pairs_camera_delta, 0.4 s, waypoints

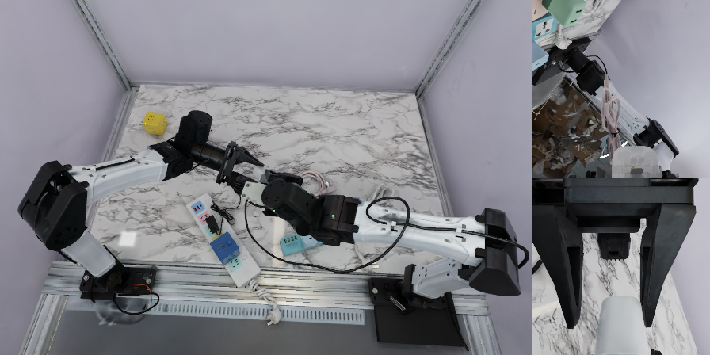R 3 5 713, -41 -44 80, 34 -89 -32, 26. L -25 -11 749, 94 34 7, 34 -89 -30, 48. Camera 872, -1 -47 -88

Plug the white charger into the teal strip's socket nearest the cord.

R: position x=+0 y=+0 z=+0 grip=-26 | L: position x=-53 y=-34 z=+6 rotation rx=+7.2 ry=-3.8 rz=-8.5 grip=+8
